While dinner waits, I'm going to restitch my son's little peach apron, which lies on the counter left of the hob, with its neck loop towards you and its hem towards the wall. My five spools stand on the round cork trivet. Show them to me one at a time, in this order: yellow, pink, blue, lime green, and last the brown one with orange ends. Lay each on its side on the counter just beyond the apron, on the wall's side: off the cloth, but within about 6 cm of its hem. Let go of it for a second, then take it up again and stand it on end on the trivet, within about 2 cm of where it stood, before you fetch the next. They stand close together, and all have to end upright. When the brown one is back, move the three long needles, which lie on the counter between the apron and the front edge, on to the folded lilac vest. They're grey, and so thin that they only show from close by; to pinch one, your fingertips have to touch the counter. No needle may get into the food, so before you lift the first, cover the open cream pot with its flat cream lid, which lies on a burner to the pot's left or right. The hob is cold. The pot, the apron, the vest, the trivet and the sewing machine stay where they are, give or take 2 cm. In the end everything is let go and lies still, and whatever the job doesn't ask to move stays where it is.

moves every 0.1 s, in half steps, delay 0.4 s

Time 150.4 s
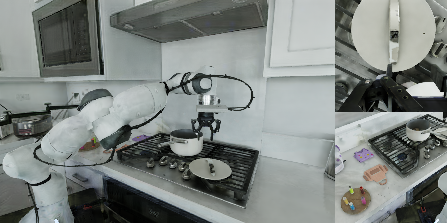C509 R551573449499600497400499505058e451530394

R510568491507498496500
R508554498507498496500
R505552503507500496500
R504546507509500495500
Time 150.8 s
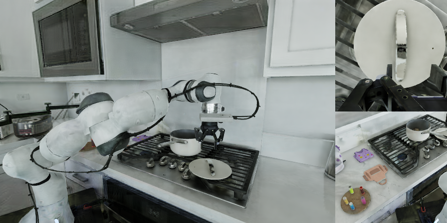C509 R554581443498600497400499506058e452533390

R503538510509500495500
R503534510509500495500
R501532512507502496500
R501528512507502496500
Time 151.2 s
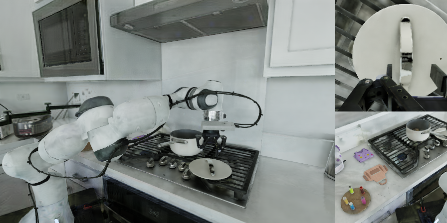C509 R554589440498600497400498505058e452536387

R502528514507502496500
R502526516509502495500
R500524516509504495500
R500522516509504495500
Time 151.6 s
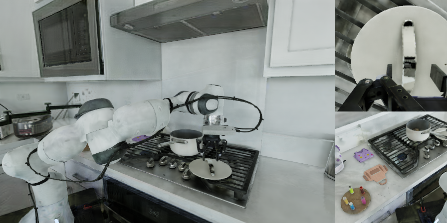C509 R555592439498600497400498505058e452537385

R500522516507504496500
R501516518507504496500
R501512518507504496500
R501510520509504495500
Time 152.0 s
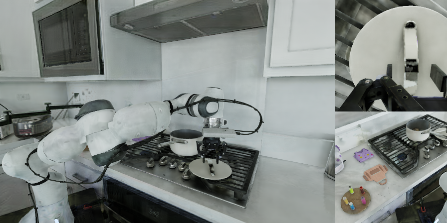C509 R555595439498600497400498505058e452538384

R501508520509504495500
R501508520509504495500
R498508517507504496500
R497504511506502498500
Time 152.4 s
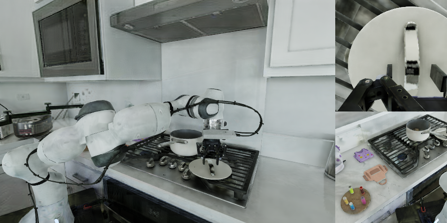C509 R555596439498600497400498505058e452539384

R496500507
R499496502
hold
hold
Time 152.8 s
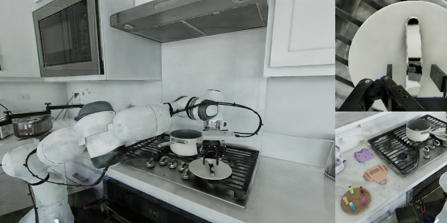C509 R555598441500600499400500506058e452539383

hold
hold
hold
R500502500498500501460
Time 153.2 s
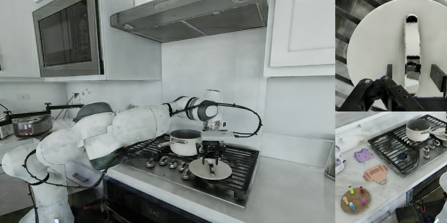C509 R555597441500600501400500506058e451540382

R500502500498500501460
R500502500500500500460
R500500500500500500460
R500500500500500500465
R500500500500500500474
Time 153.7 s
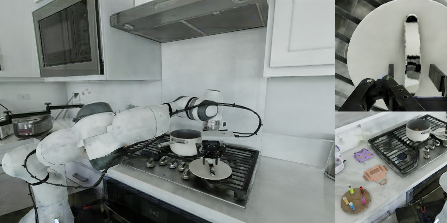C509 R555597441500600501400500506045e451540382

R500500500500500500479
R500500500500500500479
R500500500500500500479
hold
